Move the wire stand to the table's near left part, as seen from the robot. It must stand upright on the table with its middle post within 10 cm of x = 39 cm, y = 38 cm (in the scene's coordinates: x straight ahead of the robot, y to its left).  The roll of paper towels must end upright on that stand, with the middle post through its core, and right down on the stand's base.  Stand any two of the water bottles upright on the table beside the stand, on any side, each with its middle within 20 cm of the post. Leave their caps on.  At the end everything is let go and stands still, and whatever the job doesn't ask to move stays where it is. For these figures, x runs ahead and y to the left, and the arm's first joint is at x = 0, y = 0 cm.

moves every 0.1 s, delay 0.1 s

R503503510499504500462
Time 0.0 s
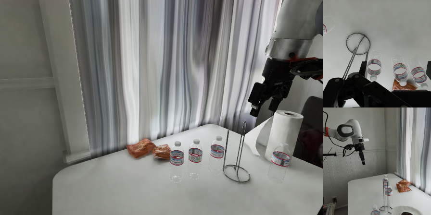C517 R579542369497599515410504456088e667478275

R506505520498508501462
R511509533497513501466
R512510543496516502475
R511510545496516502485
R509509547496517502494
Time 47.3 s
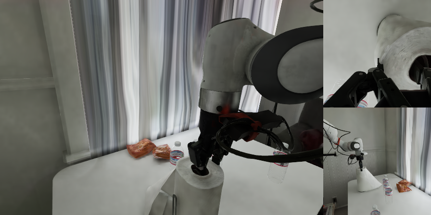C517 R530571338499600501414499449045e641472301

R503445502
R501449517499497498515
R499460530499494498515
R498474541499493498512
R496492548498493497500
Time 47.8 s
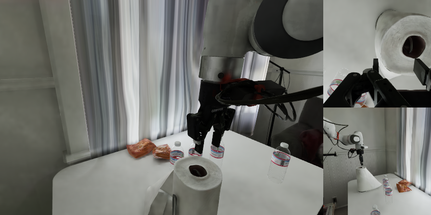C517 R528554342497600502415498448058e642472300

R493506551498492496500
R491515552498492495500
R491516541499493495500
R490518540499493496500
R490519542499493497500
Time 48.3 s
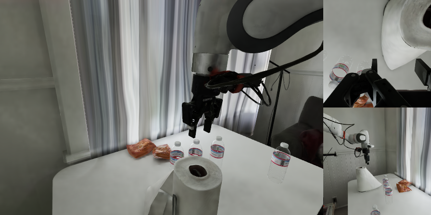C517 R527554357497600501419498442060e638473308

R489520546500492497500
R490518540500494498500
R488521542500493498500
R487523543500493499500
R486526548501492499500
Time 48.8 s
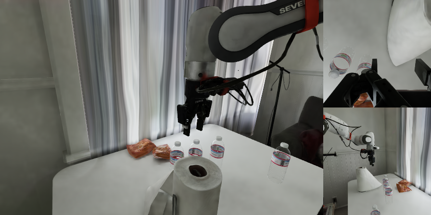C517 R525558370499600499423499436060e632475317

R488523540501494499500
R488525541501493499500
R487527542501493499500
R487529547501492499500
R489525539501494498500
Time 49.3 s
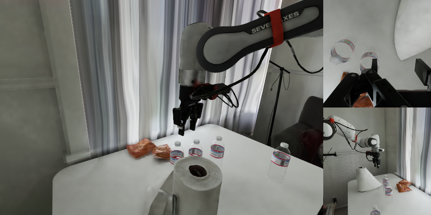C517 R522565383499600500428499431060e627478326

R489529540501494498500
R488532541501493499500
R487536544501492499500
R489531537501493499500
R491535531501495499500
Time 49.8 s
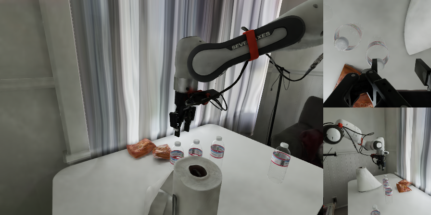C517 R519573395499600500432499426060e622483335

R492536525501496499500
R493535521501496498500
R494533519501497498500
R495526516502497498500
R496524513502498499500
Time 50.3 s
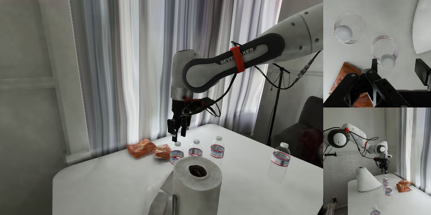C517 R518582402499600499435498424060e619488341

R497522510502498499500
R499521508502498499500
R500521507502498498500
R501521507502498498500
R501522507502498498500
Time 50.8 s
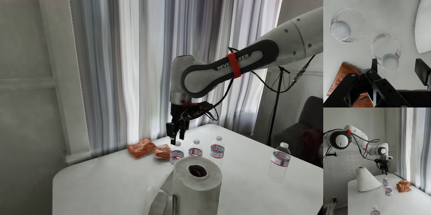C517 R516586403498600498435498424060e617490343

R501522506502498498500
R502520506502498498500
R502517505502498498500
R502514505503498498500
R502512505503498498500
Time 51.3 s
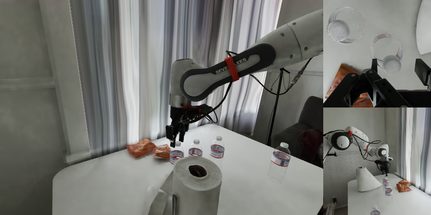C517 R516589403498600498435497424060e617491344

R503512505503498498500
R502511503
R501509502
R500504501
hold
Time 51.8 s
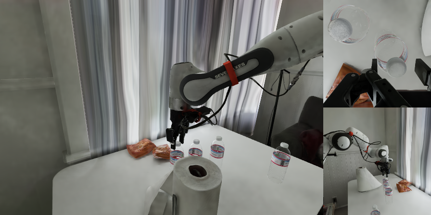C517 R517592404500600500436500423060e616492344

R500498500
R500497500
R501497500
R501498500
R501498500
R501498500
R501498500
R501498500
R501498500
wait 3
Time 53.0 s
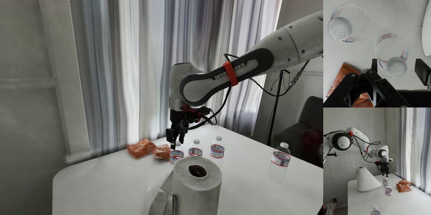C517 R517592404500600501436500423060e615492344

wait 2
R502500499499500500492
R503500500499500500492
R503500500499500500460
R503500499499500500460
R502500498499500500460
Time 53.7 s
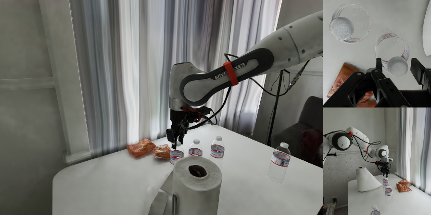C517 R517592405500600501436501423043e616492344

R502500498499500500461
R502501498499500500470
R502501498499500500471
R502501498499500500471
R502501498499500500471
R501501498
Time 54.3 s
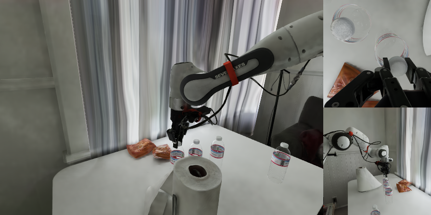C517 R517592405500600501436500423029e616492344

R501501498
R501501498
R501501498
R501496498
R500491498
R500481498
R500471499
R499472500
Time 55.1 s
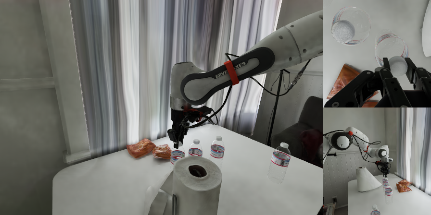C517 R518592404500600499436500423029e616491344

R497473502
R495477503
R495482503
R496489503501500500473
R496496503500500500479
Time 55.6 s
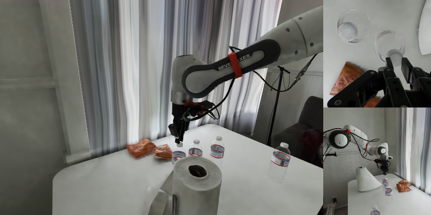C517 R518585404500600500436500423016e618489342

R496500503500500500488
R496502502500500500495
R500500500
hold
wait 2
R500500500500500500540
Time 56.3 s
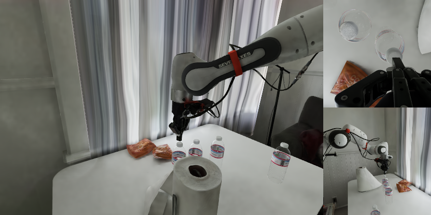C517 R518584404500600500436500423000e618489342

R500500500500500500540
R500500500500500500540
R500500500500500500540
R500500500500500500539
R500500500500500500530
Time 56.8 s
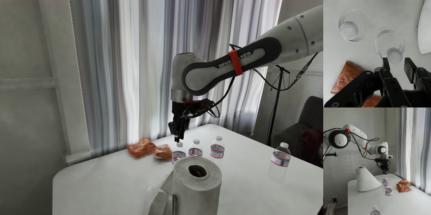C517 R518584404500600500436500423034e618489342

R500500500500500500521
R500500500500500500513
hold
hold
hold
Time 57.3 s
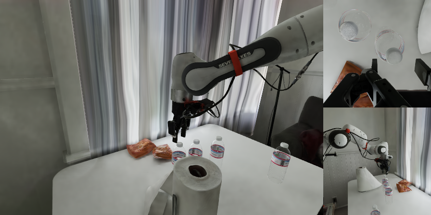C517 R518584404500600500436500423060e618489342

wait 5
R502507499
R503512499
R504516498
R503516498
R502515499
R499514501
R498513502
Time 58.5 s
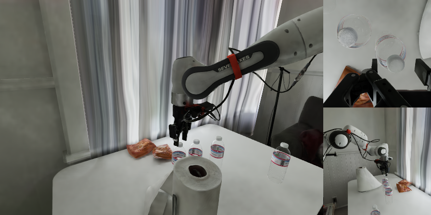C517 R520588403502600498436500423060e618490343

R498513502
R498514503503500502500
R499511503503500502500
R499508504503500502500
R499505504503500501500
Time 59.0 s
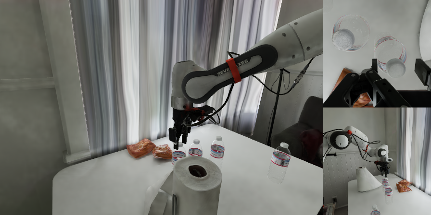C517 R520591402501600498436499423060e617490343

R499504504503500501500
R499503504503500501500
R499503504503500501500
R499503503
R500503502
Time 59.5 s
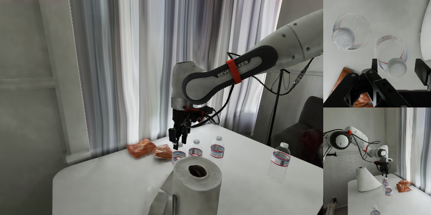C517 R519592403501600499437500423060e617490343

R501502501
hold
hold
hold
R500498500
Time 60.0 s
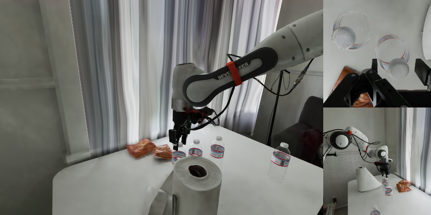C517 R519593403500600500437500423060e617490343

R500498499
R500498499
R500498500
R501498500
R501498501
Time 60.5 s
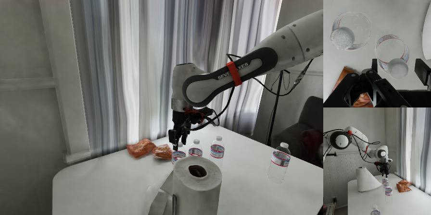C517 R519593403500600500436500423060e617490343

R501498500
hold
hold
hold
hold
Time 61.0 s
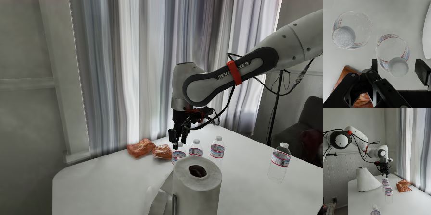C517 R519592403500600501436501423060e617490343

hold
R501501499500500500460
R501501499500500500460
R501500499500500500460
R501500500500500500460
R500499500500500500462
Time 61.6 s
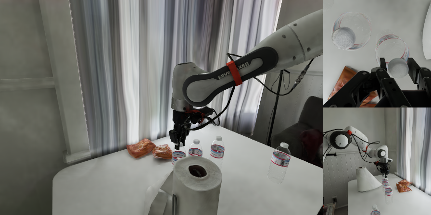C517 R519592403500600501436501423033e617490343

R501501500499500500471
R500501501499500500471
R500501501499500500471
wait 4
R500496500
R500491500
R500481500
R500471500
R499471500
R497473499
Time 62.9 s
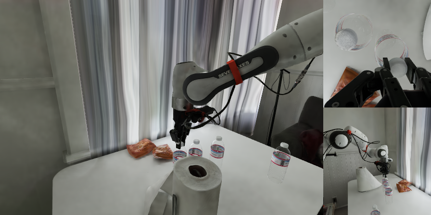C517 R520591403501600500436501423028e617490343

R496477498
R497481497
R497484497
R496484497
R496485498
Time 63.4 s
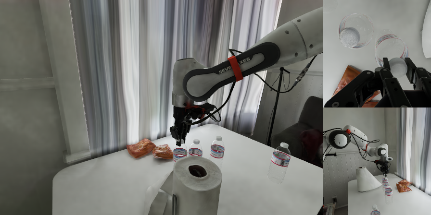C517 R520588404501600500435501424028e618489342

R497488498
R498494498
hold
R500503500
R500504501
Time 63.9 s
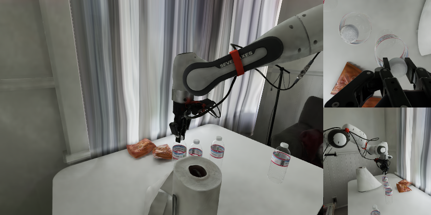C517 R519584403500600500436500423028e618488341

R500504501
R500504501
R501502491500495500490
R502499481500490500490
R504495468500483500490
R506490457501479501490
R507489466501484501490
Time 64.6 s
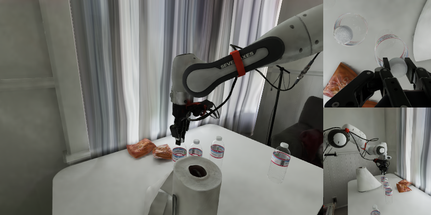C517 R519585398501600498445499416028e619487340

R510487464502483501490
R511488463503480502490
R510492472502484502490
R509498469502483502490
R509503471503483503490
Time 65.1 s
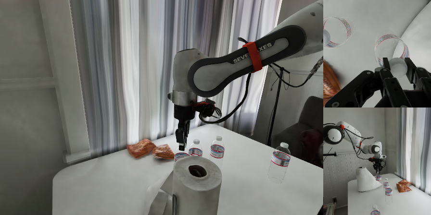C517 R520582384502600498466499406028e622483333

R507505475503485503490
R506511481503489503490
R505513489503494503490
R504514494502496503490
R502513497502498503490
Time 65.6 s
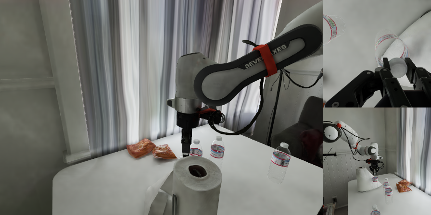C517 R522586375502600498481499402028e624480330

R501510499502499503490
R499508501503499503490
R498507502503499503490
R497507503503500503490
R497508504503500503490
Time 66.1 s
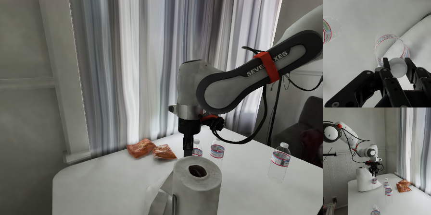C517 R523590374502600498483498402028e624480330

R497507504503500503490
R496505505503500502490
R496503506503500502490
R496502506503500502490
R495502506503500502490
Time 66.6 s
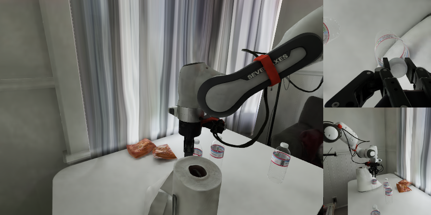C517 R523592373502600498483498402028e624480330

R495502506503500502490
R496502506502500502490
R498501504
R499501503
hold
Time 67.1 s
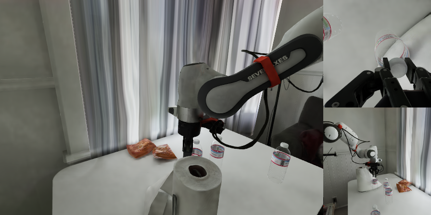C517 R522592374500600500483499401028e624481330

hold
hold
hold
R501501500500501500531
R501501499500501500531
R501501499500500500531
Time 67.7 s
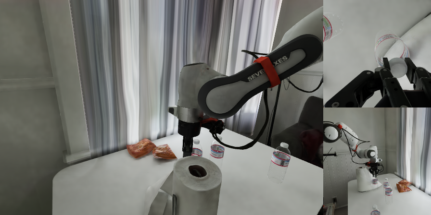C517 R522592375499600500483500401033e624481330

R502501499500500499523
R502501499500500499514
R502501498500500499506
R502501498
R502501498
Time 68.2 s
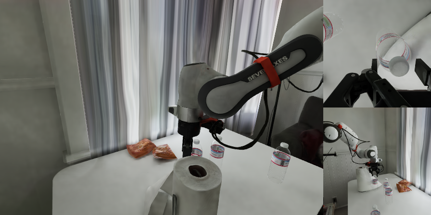C517 R522592375499600500483500401060e624481330

R502501498
R502501498
R501501498
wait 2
R500489499
R501479500
R504464507500503500500
R507450513500505500500
R512453525499509500500
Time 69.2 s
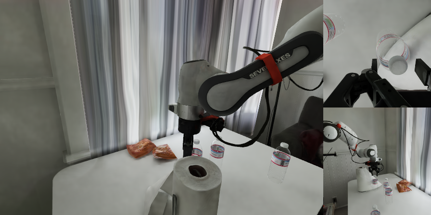C517 R522588376500600501482501402060e625480329

R516462533498511501500
R519473539497512501500
R519486541497512501500
R519493542496512501500
R517497541496513501500
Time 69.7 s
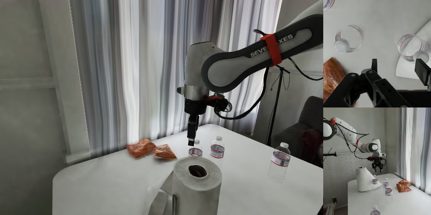C517 R530576389501600503469504405060e629478327

R509498527496509501500
R507504527496509501500
R506509529496510501500
R509513535496511501500
R505511529496508501500
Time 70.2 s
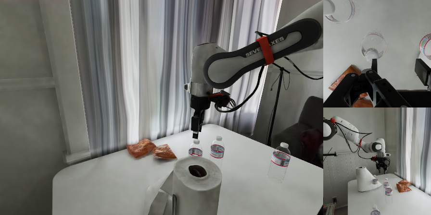C517 R537576401501600503457503410060e629479330

R502518524497506502500
R497523517497504502500
R495526513498502502500
R494525512499502502500
R494519511
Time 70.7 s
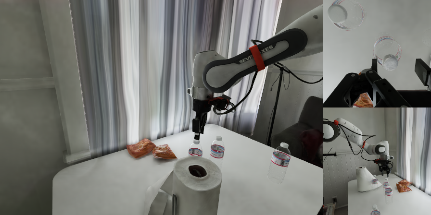C517 R541583408502600500451501413060e628481334

R494517510
R494515508
R494514507
R494514506
R495515505
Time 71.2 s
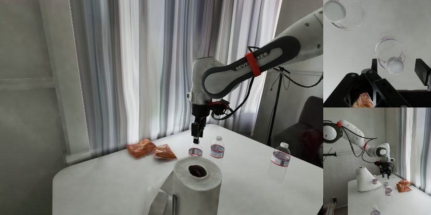C517 R540588409502600500450501413060e627482337

R495515505
R496514505
R496511505
R496508505
R496506505
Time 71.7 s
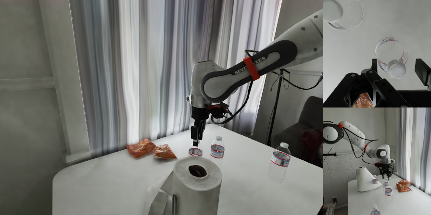C517 R540591409502600500450501413060e627483338

R496505505
R497505504
R498504503
R499502502
hold
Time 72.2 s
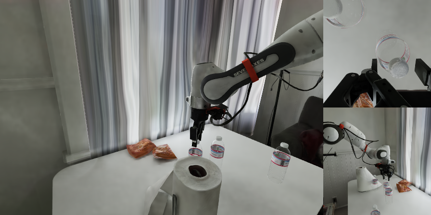C517 R539592410500600500450501413060e626484339

hold
hold
R499498499
R499498499
hold
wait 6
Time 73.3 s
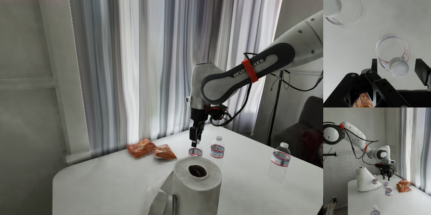C517 R539592411500600501450500413060e626484339

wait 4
R501500499500500500460
R501500499500500500460
R501500499500500500460
R501500499500500500460
R501500499500500500462
